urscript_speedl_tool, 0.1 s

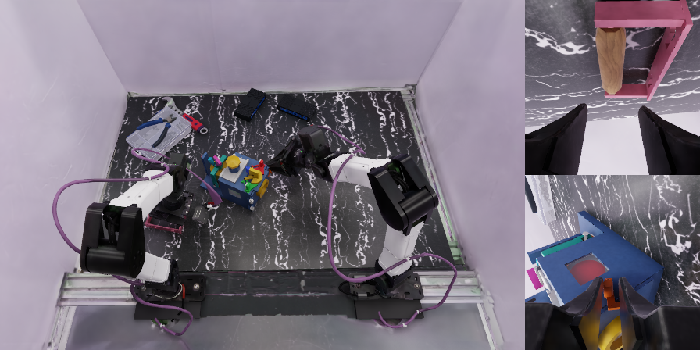R 17 878 543, -64 61 47, 55 79 -27, 15. L -325 907 401, -26 97 2, -20 -3 -98, 47. Camera 962, -1 87 50, 100 1 0

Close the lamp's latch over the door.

speedl(in_tool([0.001, -0.016, 0.001, 0.00, 0.00, 0.00]), a=5) # right
rq_move(212) # right
speedl(in_tool([0.000, 0.000, 0.000, 0.00, 0.00, 0.00]), a=5) # left
rq_move(115) # left
